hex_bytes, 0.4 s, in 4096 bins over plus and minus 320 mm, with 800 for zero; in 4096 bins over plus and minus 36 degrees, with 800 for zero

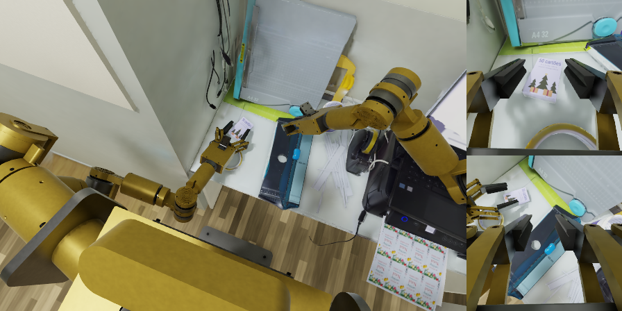R 185 788 418, -21 88 42, 87 -2 48, 35. L 23 944 481, 42 42 80, 88 1 -47, 58. Camera 989, 0 93 37, 100 0 0

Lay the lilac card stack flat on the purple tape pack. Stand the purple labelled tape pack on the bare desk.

8008008008008008009A381D8098137917FE836591
